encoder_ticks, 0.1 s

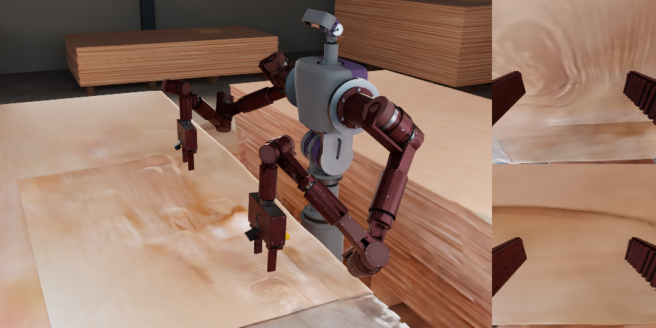R joints 141 -43 -114 -104 71 128 38, 384 -413 60, -1 1 -100, -4 -100 -1, 92. L joints 50 62 -59 -115 -54 127 -50, 380 396 65, 2 -1 -100, -1 -100 1, 92. Camera 894 1679 837, -32 -88 -34, -94 34 0
3653,1562,748,859,2851,3499,2482,92,2617,2753,1380,735,1435,3491,1476,92

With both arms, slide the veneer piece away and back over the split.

3663,1559,738,869,2843,3500,2473,92,2616,2755,1386,737,1440,3490,1470,92
